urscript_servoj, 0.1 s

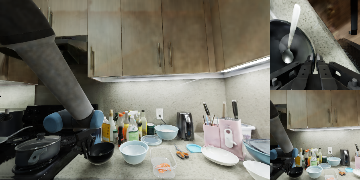R joints -155 -79 125 -145 -98 122, 402 296 82, 20 -7 -98, -97 13 -21, 6. Camera 62 -241 398, 85 53 7, 53 -85 -3
servoj([-2.7045, -1.3844, 2.1817, -2.5277, -1.7155, 2.1333])
rq_move(238)

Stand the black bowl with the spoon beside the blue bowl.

servoj([-2.7053, -1.3586, 2.1931, -2.5594, -1.7143, 2.1324])
rq_move(255)
